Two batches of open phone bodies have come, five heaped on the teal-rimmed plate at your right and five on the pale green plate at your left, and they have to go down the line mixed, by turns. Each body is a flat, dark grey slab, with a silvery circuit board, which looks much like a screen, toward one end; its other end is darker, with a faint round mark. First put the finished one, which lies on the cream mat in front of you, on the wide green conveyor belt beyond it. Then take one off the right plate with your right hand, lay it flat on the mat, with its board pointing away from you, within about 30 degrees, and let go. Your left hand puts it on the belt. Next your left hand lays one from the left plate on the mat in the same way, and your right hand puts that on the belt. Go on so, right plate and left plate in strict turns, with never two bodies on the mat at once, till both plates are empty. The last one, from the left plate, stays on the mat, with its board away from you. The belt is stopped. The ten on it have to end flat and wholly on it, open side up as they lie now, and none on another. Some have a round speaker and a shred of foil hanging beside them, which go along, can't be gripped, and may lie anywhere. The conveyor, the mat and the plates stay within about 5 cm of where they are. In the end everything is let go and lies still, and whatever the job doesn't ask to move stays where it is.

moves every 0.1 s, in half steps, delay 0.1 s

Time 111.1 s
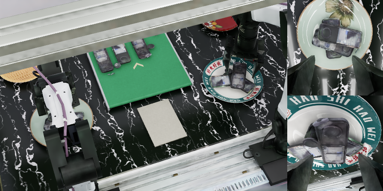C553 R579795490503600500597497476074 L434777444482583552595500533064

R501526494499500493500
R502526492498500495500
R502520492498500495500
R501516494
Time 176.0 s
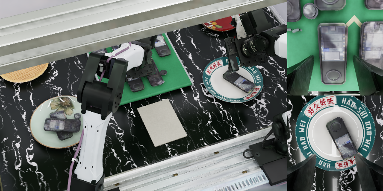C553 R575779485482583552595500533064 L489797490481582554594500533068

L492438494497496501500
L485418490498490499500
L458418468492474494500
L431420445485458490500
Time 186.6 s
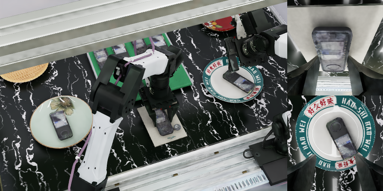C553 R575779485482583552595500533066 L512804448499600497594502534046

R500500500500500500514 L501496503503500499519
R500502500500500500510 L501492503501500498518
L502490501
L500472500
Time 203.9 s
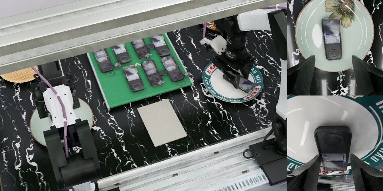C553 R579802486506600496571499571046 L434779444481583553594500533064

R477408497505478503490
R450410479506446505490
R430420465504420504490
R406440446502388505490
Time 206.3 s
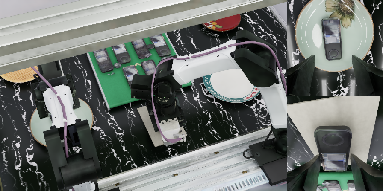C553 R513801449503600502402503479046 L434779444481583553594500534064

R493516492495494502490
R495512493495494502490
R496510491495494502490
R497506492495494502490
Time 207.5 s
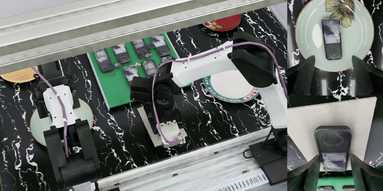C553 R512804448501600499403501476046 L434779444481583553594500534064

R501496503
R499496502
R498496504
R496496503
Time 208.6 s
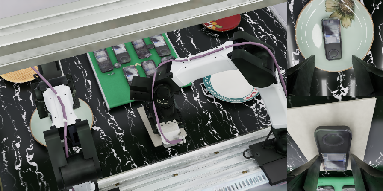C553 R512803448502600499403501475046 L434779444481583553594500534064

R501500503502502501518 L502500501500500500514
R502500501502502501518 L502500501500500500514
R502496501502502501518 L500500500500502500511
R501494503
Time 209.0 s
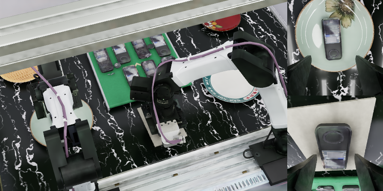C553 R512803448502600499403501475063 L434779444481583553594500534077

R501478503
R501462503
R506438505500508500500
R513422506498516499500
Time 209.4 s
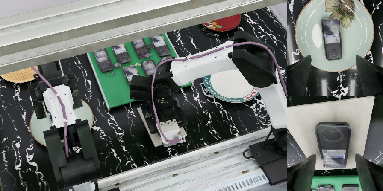C553 R511801448502600499403502476064 L434779444481583553594500534077

R535416515494542499500
R555414523488566501500
R582422537481598502500
R598432545475622505500
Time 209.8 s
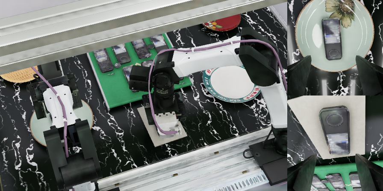C553 R517790453501600495400502505064 L434779443481583553594500533077

R603442545473636509500 L515502501
R606452538471644513500 L530502502
R610462530470646516500 L572506505
R602466529471646521500 L605510505500500500500
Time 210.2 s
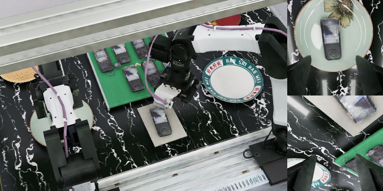C553 R531784462491599488420500560064 L437779444483583554595500531077

R591472532479646528500 L641516504
R582474537486646533500 L655522495500492500500
R576482540491646536500 L659530490499488502500
R572486547496646538500 L653540489497484501500
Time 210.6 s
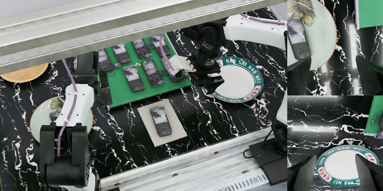C553 R551780469473596496489500599064 L468780447490582556598499519077

R569488555504644540500 L647548493496480503500
R569488559510644538500 L644540503501478503500
R569486564518644536500 L647528515508478502500
R573486572522644531500 L648526518510480503500
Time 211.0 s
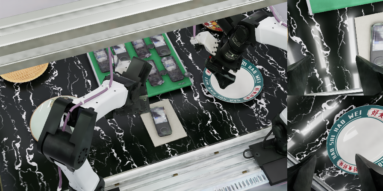C553 R563779474465592518547501588064 L491788446490584552598501518077

R568492570525632526500 L621528513510480503500
R563496567526618520500 L597530511510482503500
R544500555524588514500 L551524505509482504500
R530500547521564511500 L524516505509484504500
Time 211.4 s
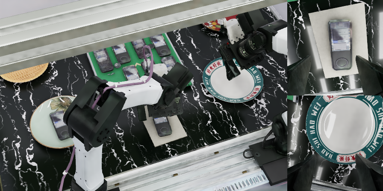C553 R573779480476588542587500549064 L510794448489584553598500521077

R517498538518540509500 L504506504509486504500
R510494530514526507500 L498498504509490504500
R505494525513516504500 L497494505509492504500
R505494521513512504500 L498494504507494504500
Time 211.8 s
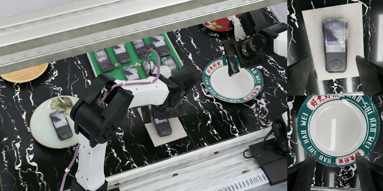C553 R574779482481586547593500537064 L511795448487584553597500524077

R504494520513510504500 L498494504507494504500
R504496520512508504500 L500494504507494504500
R503494517510506503500 L501496503507496504500
R502494514508504502500 L499496502504496504500
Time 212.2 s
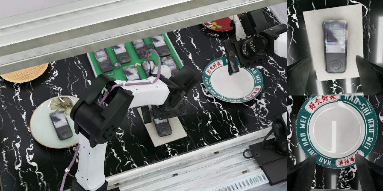C553 R575779484482584551594500534064 L511794449486582555597500526077

R500496509506502501500
L496502500
L495502497
L496504496
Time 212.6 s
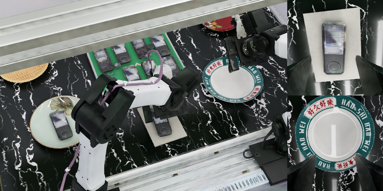C553 R575779485482583553595500533064 L511794449484581556596500527077

R500502496 L496502496
R500502496 L497502496
R500502496 L497502496
hold
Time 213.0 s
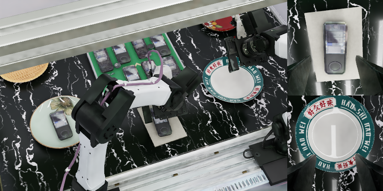C553 R575779485482583553595500533064 L511794449483582555596501527077

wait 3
L502506501
L504514504498502499500
L506524505
L508532506501504498500
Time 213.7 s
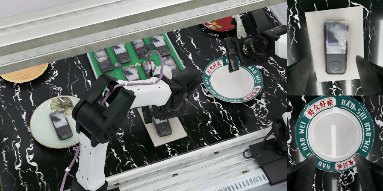C553 R575779485482583553595500533064 L510796449482582554596503527077

L510532507
L508530506503504495500
L502530501
L497532496
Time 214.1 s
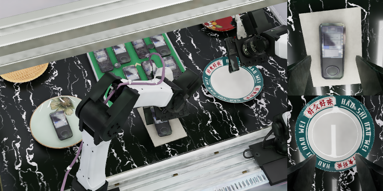C553 R575779485482583553595500533064 L512798450484581556596501527077

L498530495
L496528494
L498524495
L496520494
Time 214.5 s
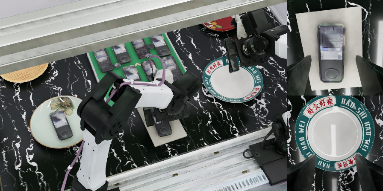C553 R575779485482583553595500533064 L512800450484581556596500527077

L496516494
L496516491
L496516491
L497514492
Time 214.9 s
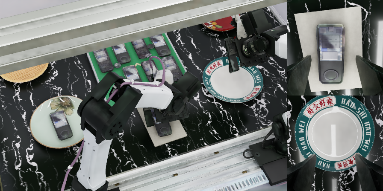C553 R575779485482583553595500533064 L511802450484581556597501526077

L500506496
hold
hold
hold
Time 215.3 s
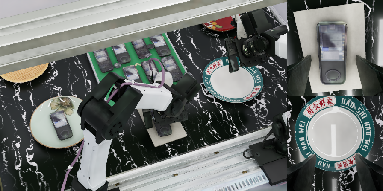C553 R575779485482583553595500533064 L512803449485582556597500525077

hold
hold
L498500499500500500460
L498500499500500500460
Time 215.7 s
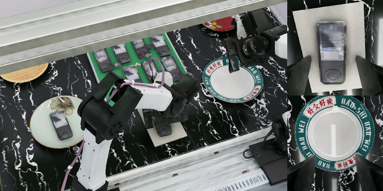C553 R575779485482583553595500533064 L512803449485582556597501525057

L500500500500500500460
L501498503500500500460
L502498501500500500460
L501498503500498500460
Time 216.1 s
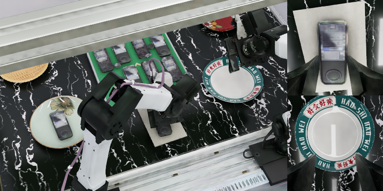C553 R575779485482583553595500533064 L512803449485582555597501525047

L502488501
L501478503
L498454504
L496430507
L479406523
L462386544504496496490
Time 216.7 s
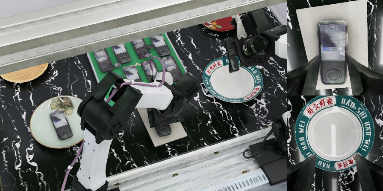C553 R575779485482583553595500533064 L511798450484583554597503525047

L426390572504494496490
L397404589504492497490
L382436597502494501490
L379456598501498503490
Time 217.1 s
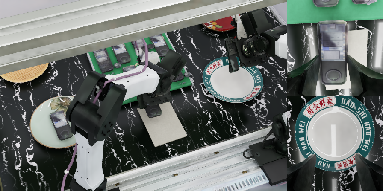C553 R575779485482583553595500533064 L497788461481582553595501532047

L396474591502502501490
L413486593504504500490
L435502586505506498490
L447510579505506498490
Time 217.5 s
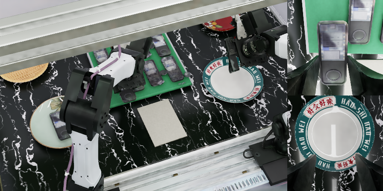C553 R575779485482583553595500533064 L478789473478584550594503535047

L462512568506506496490
L472510564509506496490
L486510555512504495490
L495514547513504497490
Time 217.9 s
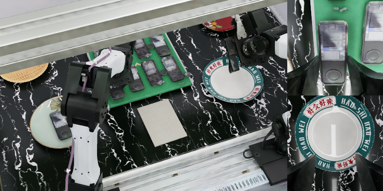C553 R575779485482583553595500533064 L473794478479585549594503534047

L500510540513502497490
L502512532511502496490
L500514522508500497490
L498514517505500498490
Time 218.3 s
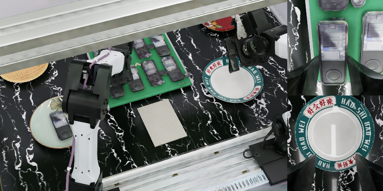C553 R575779485482583553595500533064 L474796481480583552594501533047

L496512512
L496508512
L496506509
L496504509
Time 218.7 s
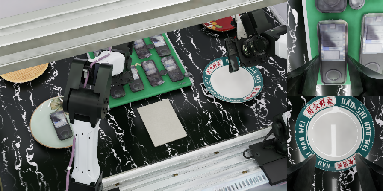C553 R575779485482583553595500533064 L474797482481583553594501533047

L496504509
L495504506
L495504506
L496502504
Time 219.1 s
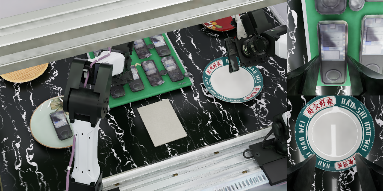C553 R575779485482583553595500533064 L473797482481582553594501533047

hold
hold
hold
hold
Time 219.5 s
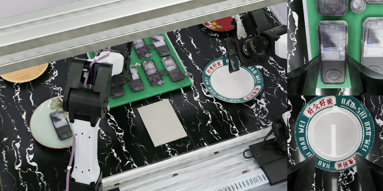C553 R575779485482583553595500533064 L473797483481582554594501533047

L500498500500500500522
L500498500500500500523
L500496500500500500522
L500492500
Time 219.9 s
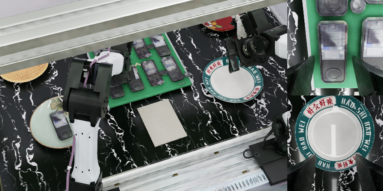C553 R575779485482583553595500533064 L473797483481582554594501533068

L500478500
L500464500
L496444496498500499500
L491422491496500498500
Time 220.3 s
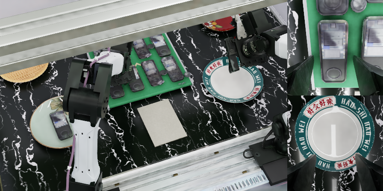C553 R575779485482583553595500533064 L473797482480583552594502533068

L469416473490498493500
L445414453482496491500
L415434419471496486500
L398456395459496484500
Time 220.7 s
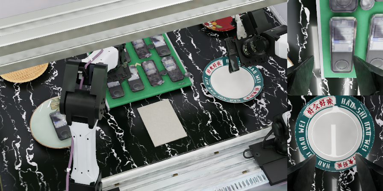C553 R575779485482583553595500533064 L466790478482587545593501536068

L392478377452498480500
L392494363445500477500
L400504360445502475500
L408508362445504475500
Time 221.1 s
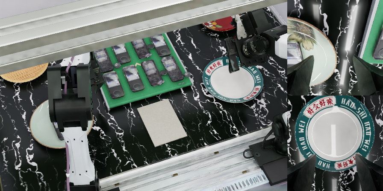C553 R575779485482583553595500533064 L445791462488597523591501542068

L430512380453506477500
L448520398457508479500
L476522428469510482500
L495520448476508486500
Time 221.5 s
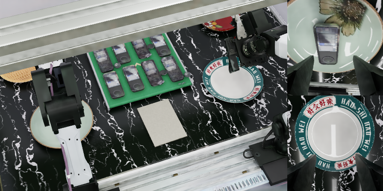C553 R575779485482583553595500533064 L432795448496600504590502543068

L507506468485508490500
L514498476490506493500
L513498478490504493500
L513498479490502493500
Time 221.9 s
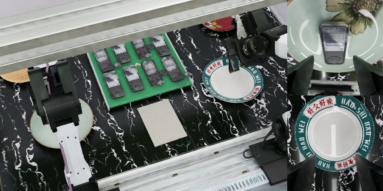C553 R575779485482583553595500533064 L431795447497600503591501541068

L513498478490500493500
L513498479490500493500
L512498481491500496500
L509498487493500496500
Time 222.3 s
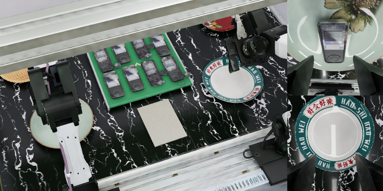C553 R575779485482583553595500533064 L432795446499600501592501540068

L504500491
L504500497
hold
hold
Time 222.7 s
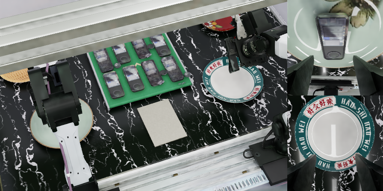C553 R575779485482583553595500533064 L433795444500600499592501540068

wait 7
L499514502
L500530500
L501536498
L502538496
L500530500
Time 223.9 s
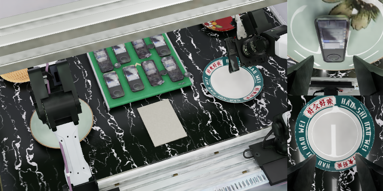C553 R575779485482583553595500533064 L433798444500600497592501540068

L498524504
L499520502
L500520500
L501516498
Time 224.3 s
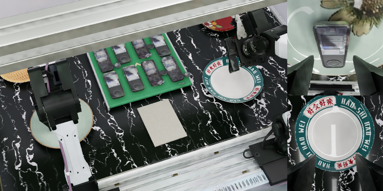C553 R575779485482583553595500533064 L433801444500600498592501540068

L501512498
L501510498
L502508496
L500506496
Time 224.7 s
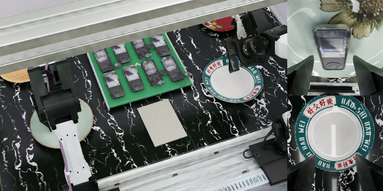C553 R575779485482583553595500533064 L433802444500600499592501540068

L499504497
hold
hold
hold
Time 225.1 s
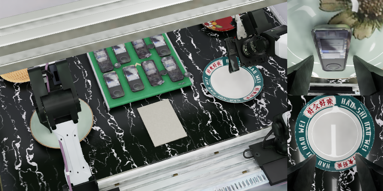C553 R575779485482583553595500533064 L433802444500600499592501540068

hold
hold
L501500498498500499460
L500500500498500499460
L500500500498500499460
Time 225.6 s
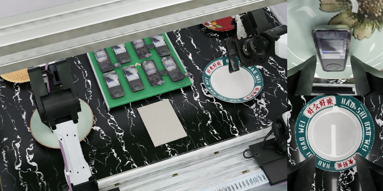C553 R575779485482583553595500533064 L433802444500600499592501540046

L500498500498500499460
L500498500498500499460
L500498500498500499460
L501492503
